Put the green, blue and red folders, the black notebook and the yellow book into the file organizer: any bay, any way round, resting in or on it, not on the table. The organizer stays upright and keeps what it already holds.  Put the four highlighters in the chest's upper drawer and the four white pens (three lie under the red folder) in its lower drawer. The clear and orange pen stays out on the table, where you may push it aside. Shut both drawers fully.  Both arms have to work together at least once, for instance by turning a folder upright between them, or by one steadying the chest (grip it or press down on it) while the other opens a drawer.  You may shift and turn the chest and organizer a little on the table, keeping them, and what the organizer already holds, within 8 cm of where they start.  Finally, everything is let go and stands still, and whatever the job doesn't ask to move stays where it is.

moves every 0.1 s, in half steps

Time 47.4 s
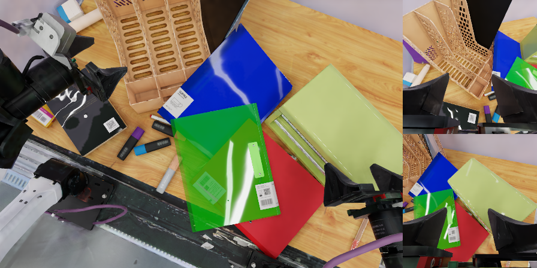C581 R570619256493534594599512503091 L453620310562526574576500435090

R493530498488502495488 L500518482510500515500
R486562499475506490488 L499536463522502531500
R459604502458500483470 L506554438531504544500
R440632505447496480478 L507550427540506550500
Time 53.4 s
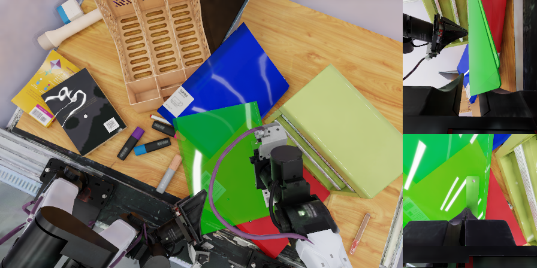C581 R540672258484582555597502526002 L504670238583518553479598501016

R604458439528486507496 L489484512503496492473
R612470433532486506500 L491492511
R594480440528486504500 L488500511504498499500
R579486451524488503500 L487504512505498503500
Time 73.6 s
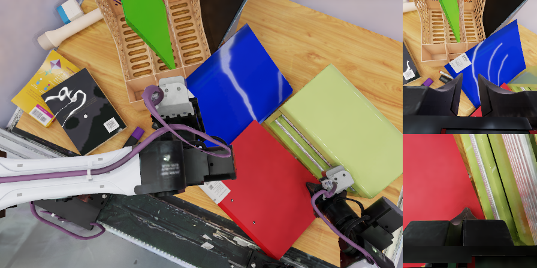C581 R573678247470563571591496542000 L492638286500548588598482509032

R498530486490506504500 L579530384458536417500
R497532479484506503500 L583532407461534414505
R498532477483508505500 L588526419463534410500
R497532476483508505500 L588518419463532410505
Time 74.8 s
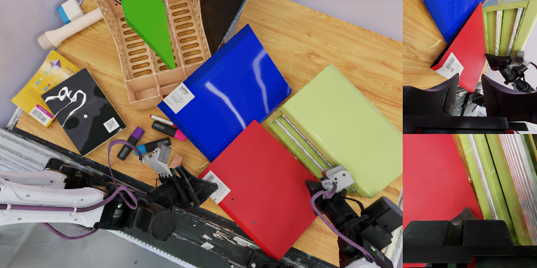C581 R573678248469562573590495543000 L507667242574547549549413509047

R499532474481508503500 L541496386470518452500
R499532474481508503500 L532496407478514463500
R499532474481508503500 L520508418485514474500
R499532474481508503500 L515500441490510482500
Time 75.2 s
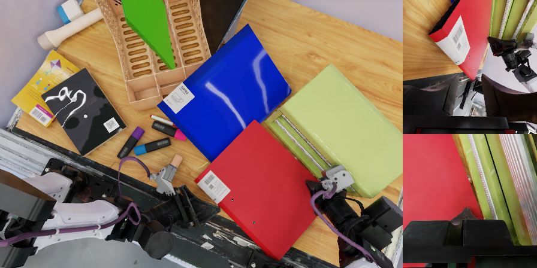C581 R573678248469561573590495543000 L509673229582543539541410512047

R499532474481508503500 L512486462491506484500
R499532474481508503500 L512472481492502485500
R499532474481508503500 L514472485494502487500
R499532474481508503500 L511478485496504490500
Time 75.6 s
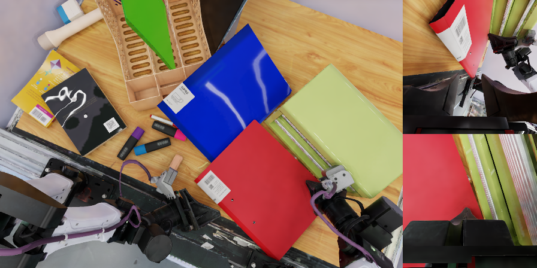C581 R573678248469561573590495543000 L510673227583541538539409514047

R499532474481508503500 L508480485496504490500
R499532474481508503500 L508482485496504493500
R499532474481508503500 L505488488
R499532474481508503500 L502494493
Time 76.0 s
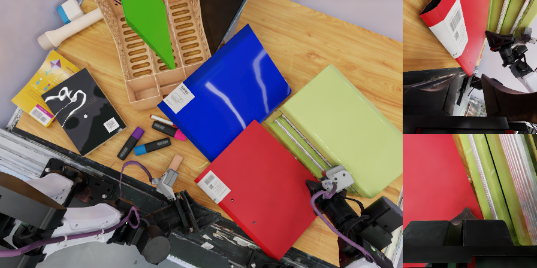C581 R573678248469561573590495543000 L510671226585539536536408515047

R499532474481508503500 L503494497
R499532474481508503500 L503494497
R499532474481508503500 L503496497
R499532474481508503500 L503496497
R499530474481508503500 L503496497
R499532474481508503500 L503496497
R499532474481508503500 L503496497
R499532474481508503500 L503496497
R499532474481508503500
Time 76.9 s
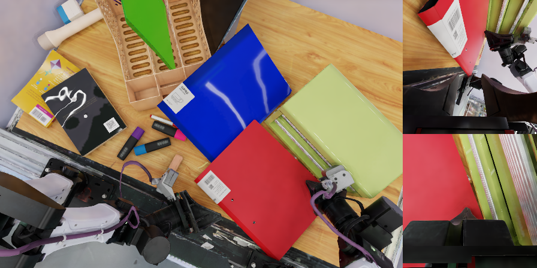C581 R573678248469561573590495543000 L510671226585539536536408515047

R499532474481508503500
R499532474481508503500
R499532474481508503500
R499532474481508503500 L513508499499498496500
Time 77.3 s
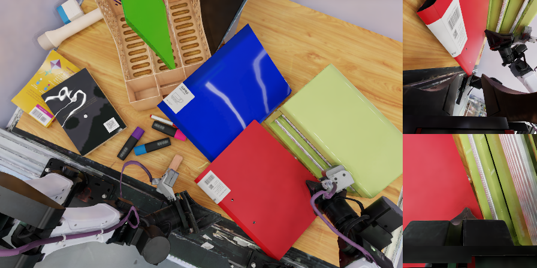C581 R573678248469561573590495543000 L510671225585539536536408515047

R499532474481508503500 L524518500498494491500
R499532474481508503500 L530538503499494496500
R499532474481508503500 L531552510501494499500
R499532474481508503500 L533540525503490500500
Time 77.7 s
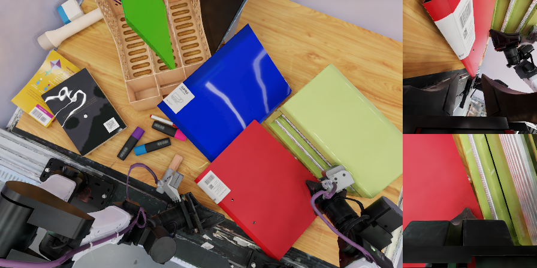C581 R573678248469561573590495543000 L513677225585539536536408515047

R499532474481508503500 L538526536503486500500
R499532474481508503500 L545506548504478496500
R499532474481508503500 L547498552507472493500
R493534468478508506500 L545502548516468491500
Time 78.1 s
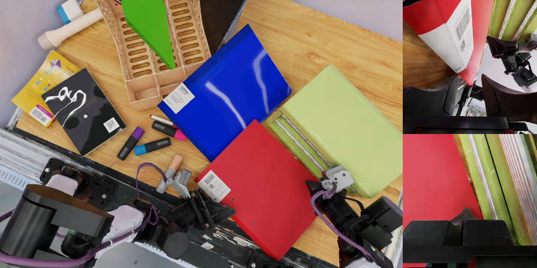C581 R573678248469561573590495543000 L520677228583536542533407516047

R488538462475508509500 L541504546522466491500
R487506461478510509500 L541508543522474491493
R487476461481510506500 L539506540518482490493
R450484453490500501500 L525512537512488492460
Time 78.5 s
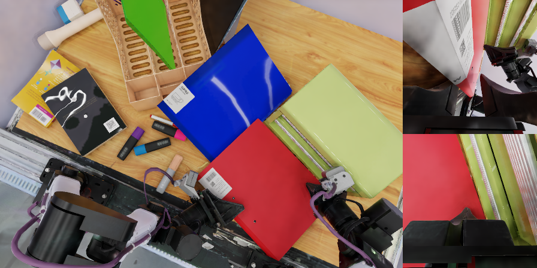C581 R573677245472564571591495540000 L526680232580531551530405511036

R416494454503486495500 L514518533506488495460
R405476475494472502500 L506512524504490496470
R407458486475462514500 L494534524508492509484
R447434518474470513500 L494530524507492507484
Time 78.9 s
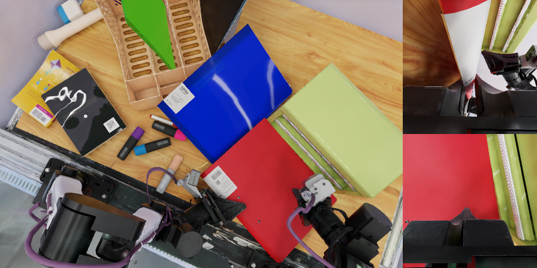C581 R561672243463565567585495552000 L528678232581526552524403511017

R471426534481476509500 L496528522504492507485
R480452520490484504500 L481522536505494506490
R488470508496490501500 L468516548504494504490
R490486501497494503500 L448516565505494509490
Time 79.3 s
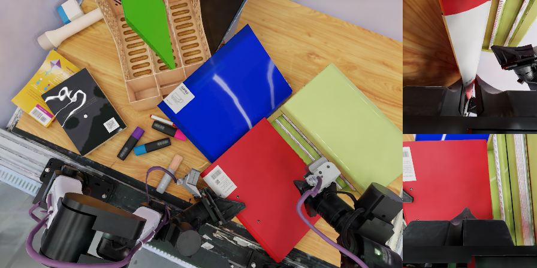C581 R559666247458567561582499557000 L528677233582525552523403511016

R490488498499494501500 L432518577504494510490
R493488501 L423520579507494523490
R493486501 L418526576512494535490
R493486501 L401516569520498552490
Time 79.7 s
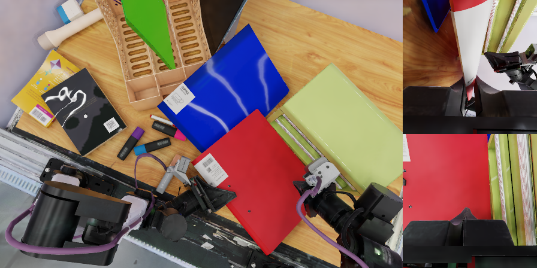C581 R559666247458567561582500558000 L521672240583525550523403510012

R491486502 L377510569526500568488
R493486504 L354488568534504580490
R494488502 L341474562540510584490
R496494501 L337460552540516584490
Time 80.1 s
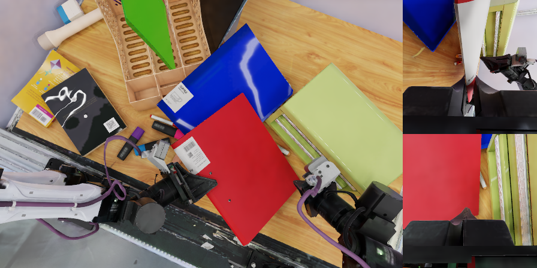C581 R559665247457568560581499559000 L506657248579533552540408498011

R496498498 L334452546539520586490
L343438543536520583490
L355416541535518579490
R497498503 L376412535530516564490
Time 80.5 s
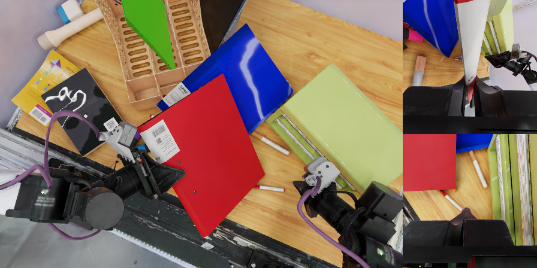C581 R559665247457568559581500559000 L487638254574544552559422481011

L399418531525512550490
L433436525518508532490
L459442520513502521490
L479460513506500510490
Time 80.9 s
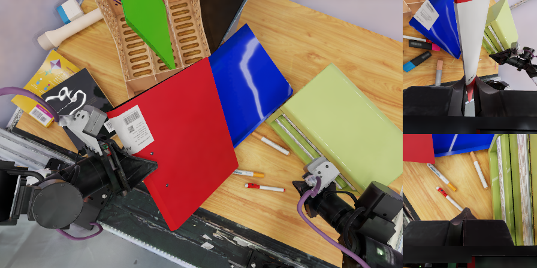C581 R558665247456567559580500560000 L477626257570549552568432472011

L492470509
L502486509
L505490509
L508486509500496494490
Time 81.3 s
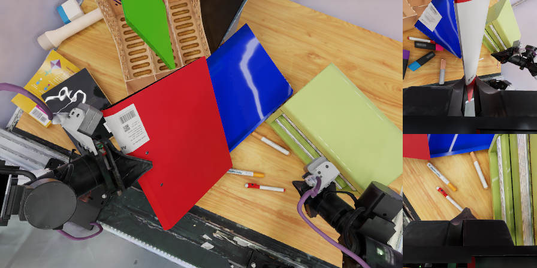C581 R558664247456567559580500560000 L475625257569550552570435470011

L511482509500496494490
L511482506499496493490
L511482503500496492490
L511486501499498493490
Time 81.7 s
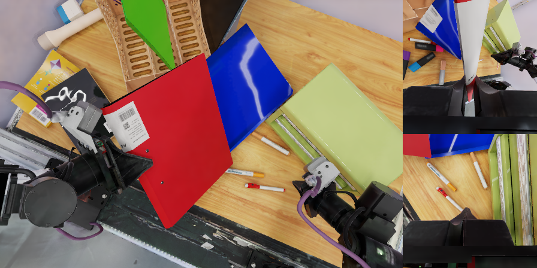C581 R558664247456567560580500560000 L475624258569550553570435471011

L508488500500498494490
L505490503
L504492502
L501496504
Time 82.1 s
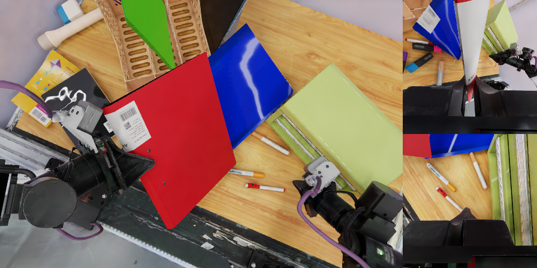C581 R558664247456567560580499560000 L476623258569549553569434471011

hold
hold
hold
hold
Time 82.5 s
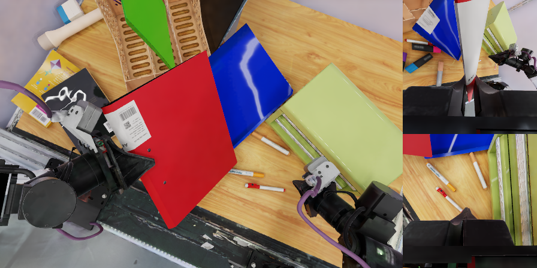C581 R558664247456567560580499560000 L476623258569549553569433471011

hold
hold
hold
L487482525518494511490
L476462548536486522490
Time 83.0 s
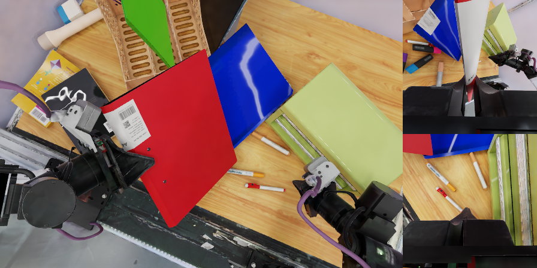C581 R558664247456567560580499560000 L476621259569547555569434471011

L470424572555480531490
L467402589566474541490
L466392594572472545490
L466390594575470548490
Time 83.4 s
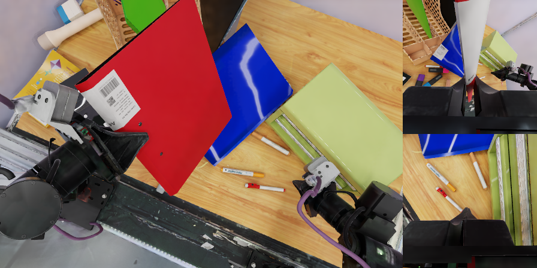C581 R558664247456567560580499560000 L475604269557536574578450463011

L466388594574470550490
L468382593574470547490
L471370590573470542490
L474364588571468538490
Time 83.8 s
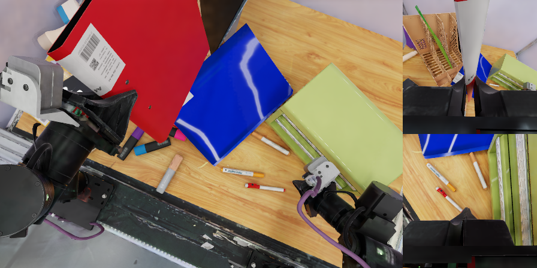C581 R558664247456567560580499560000 L473587282540517590590478463011

L471372588563464532490
L472380589555460526490
L485426588539456519490
L502468587522454515490
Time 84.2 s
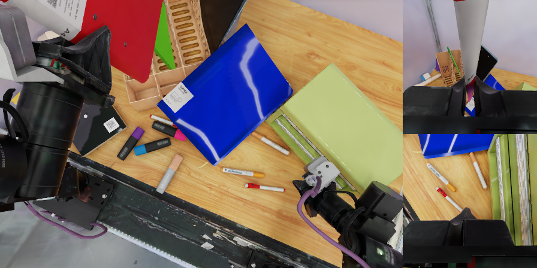C581 R558664247456567560580499560000 L468570296516495599598490484011

L521502583512456513490
L529520581506458513490
L536528583504462513490
L533530583502466511490
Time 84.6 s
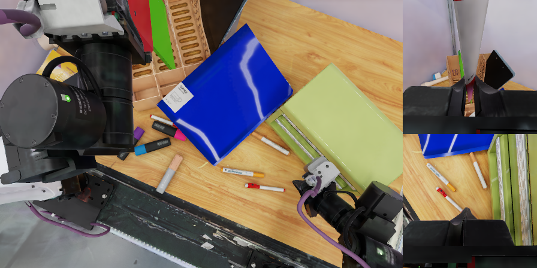C581 R558664247456567560580499560000 L472575310490494599599495510011

L524522569502476509490
L521520556502486509490
L515508532504498507490
L512496516504504504490
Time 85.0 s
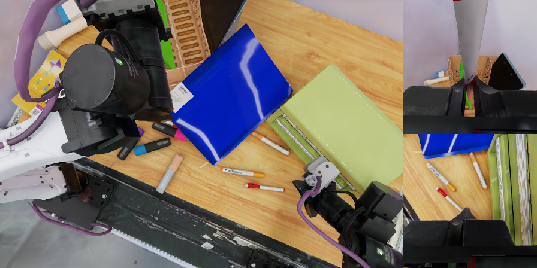C581 R558664247456567560580499560000 L474579318477494597597495523011

L514510509505506503490
L518534511507504502490
L523570514507504507490
L532608517503504516490
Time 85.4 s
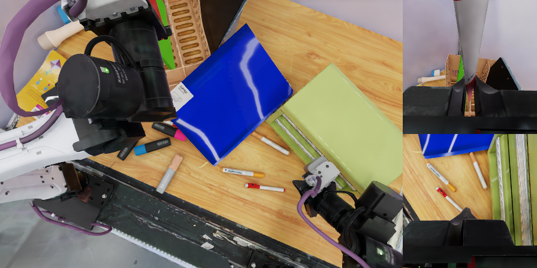C581 R558664247456567560580499560000 L474581318474492596596485525011

L536624519500504521490
L532616517500506521490
L526602514503506519490
L520596514502506517490
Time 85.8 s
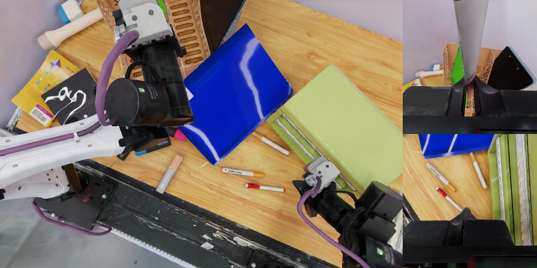C581 R558664247456567560580499560000 L477598319471493595595488528011

L522596515500508518490
L523602517499508523490
L521598521494508524490
L521598524492508524490
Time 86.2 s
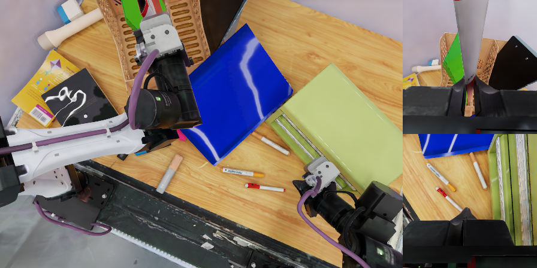C581 R558664247456567560580499560000 L479611321469494595595490530011

L518592527487510522490
L515594526485512522490
L511598528480512523490
L508602527477514523490
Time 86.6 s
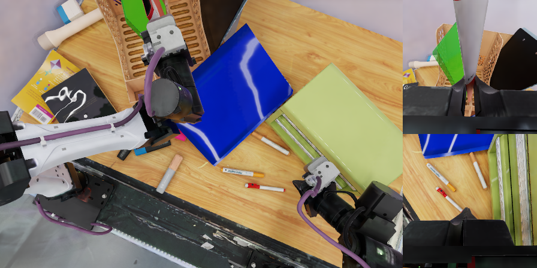C581 R558664247456567560580499560000 L479619324467497595594489532011

L506594524477514523490
L503582524479514521490
L502560517483512520490
L501540513486510518490
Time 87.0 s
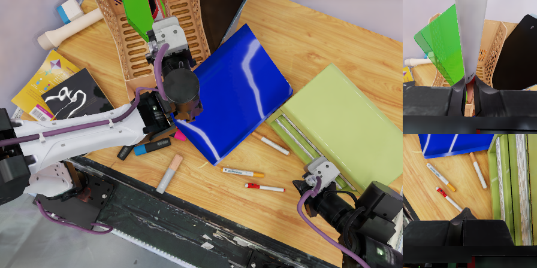C581 R558664247456567560580499560000 L479626327469500595595492530011

L501530507489508518490
L500526506489508518490
L501524504489508518490
L501524504491508516490
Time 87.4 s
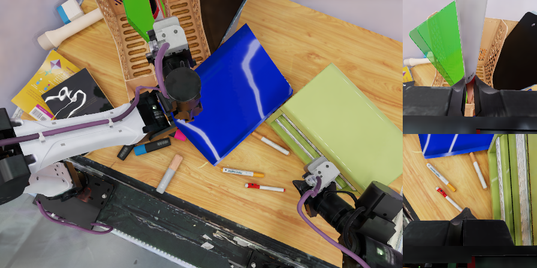C581 R558664247456567560580499560000 L479627327470501595595493530011

L501522504491508516490
L501520504491508516490
L501520504492508515490
L500516503494506514490
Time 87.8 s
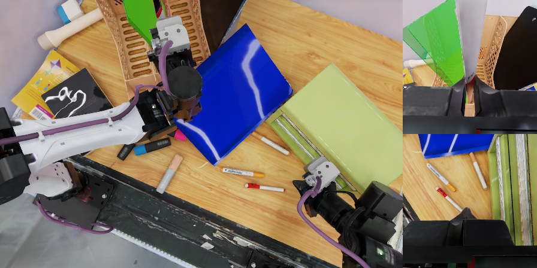C581 R558664247456567560580499560000 L480628328473502596596497527011

L499512501495504510490
L499510499497502508490
L497508497
L495506497
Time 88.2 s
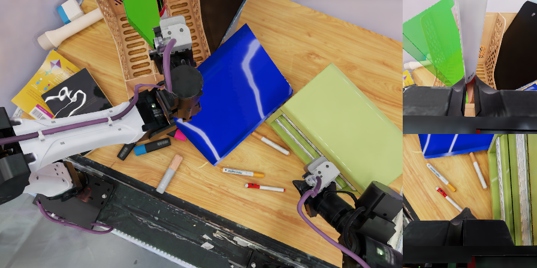C581 R558664247456567560580499560000 L480629328475503597597500525011

L495506497
L495504497
L495504497
L495502497
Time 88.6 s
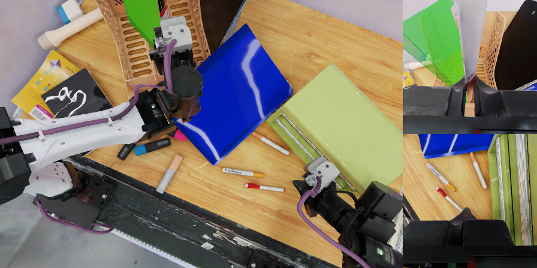C581 R558664247456567560580499560000 L480629328475503597597501525011

L496502498
L496500498
L496500498
L496500498
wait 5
